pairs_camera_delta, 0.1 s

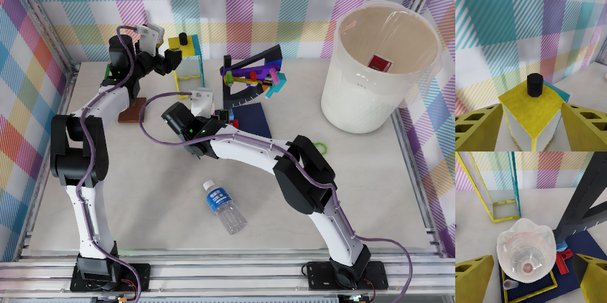R -63 -113 997, 9 -49 86, 100 5 -8, 85. L -171 -309 1008, 55 -61 57, 83 47 -30, 62. Camera 948, -1 -50 -87

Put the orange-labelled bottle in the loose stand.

R: position x=-7 y=-15 z=+6 rotation rx=+0.5 ry=-2.2 rz=-0.5 grip=+1 | L: position x=+0 y=+0 z=+0 rotation rx=+0.1 ry=+0.0 rz=+0.0 grip=+1
